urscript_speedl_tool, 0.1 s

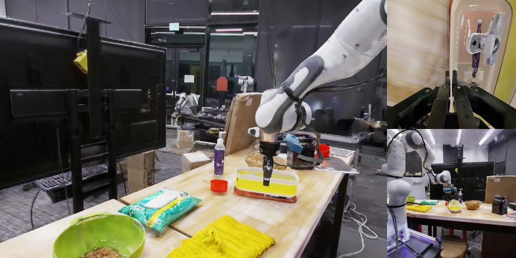R 284 349 852, 1 100 8, 26 -8 96, 3. Camera 420, 1 18 98, 100 -3 0

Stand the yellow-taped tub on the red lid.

speedl(in_tool([0.001, -0.002, 0.029, 0.00, 0.00, 0.00]), a=5)
rq_move(255)
